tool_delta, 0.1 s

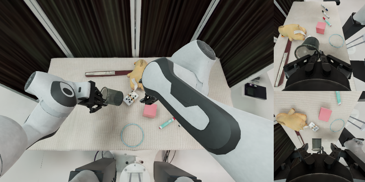R 30 589 224, -47 88 -2, 4 0 -100, 85. L -154 689 199, 56 83 2, 3 0 -100, 6. Camera 848, 1 93 36, 100 -2 0

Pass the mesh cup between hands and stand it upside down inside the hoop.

R473489500502506502501 L509497505499520500494
